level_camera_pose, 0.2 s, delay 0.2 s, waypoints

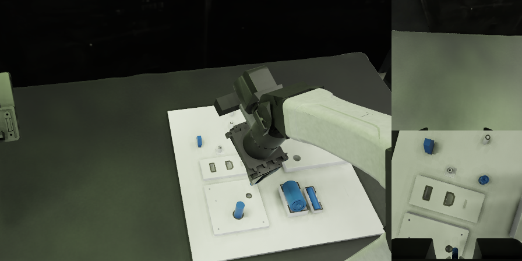R 128 648 398, -13 95 27, 90 0 44, 10. L -323 499 383, -15 72 68, 98 0 21, 73. Camera 714, 1 78 63, 100 -2 0
R532662349487595527590500544010 L419625346485572568598500521073

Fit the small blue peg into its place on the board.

R530663349485593533591501541000
